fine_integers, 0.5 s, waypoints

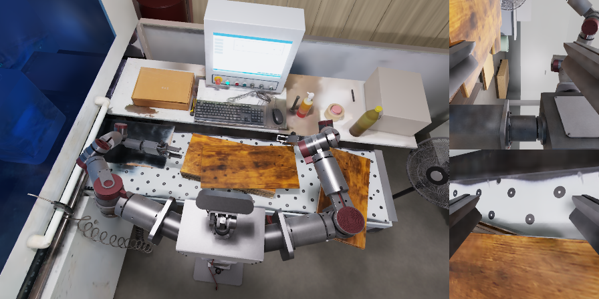R 566 -279 126, 36 52 -77, 10 -84 -53, 72. L 368 276 222, -11 -99 0, -1 0 100, 67. Camera -184 -4 1379, 46 3 -89, 10 -99 2
56591,-27876,12577,-25227,97,-5166,7230,36798,27570,22190,15736,-914,-802,6659

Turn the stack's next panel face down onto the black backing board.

53286,-29729,12863,-25126,1094,-5504,7075,36710,27322,22210,15711,-942,-873,6786
